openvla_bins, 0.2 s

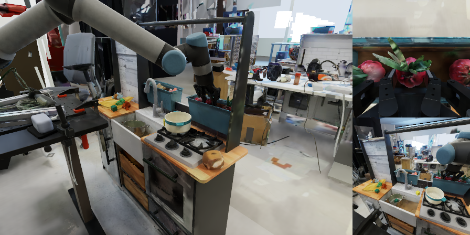R 151 -68 897, 26 78 57, 66 29 -70, 44. Camera 451, 0 -92 -39

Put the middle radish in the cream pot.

113 108 115 133 130 122 13
